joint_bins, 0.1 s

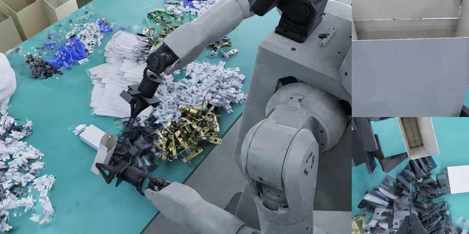R joints -78 -33 97 108 -60 -45 9, 499 121 248, 16 54 -83, 99 -9 13, 2. L joints -20 3 0 -99 -24 -12 -18, 525 266 117, 98 17 14, 21 -89 -41, 70. Camera -55 604 1113, 39 -50 -77, -79 -61 0

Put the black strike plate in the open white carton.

121 131 132 126 139 133 141 0 129 127 127 129 125 127 124 188
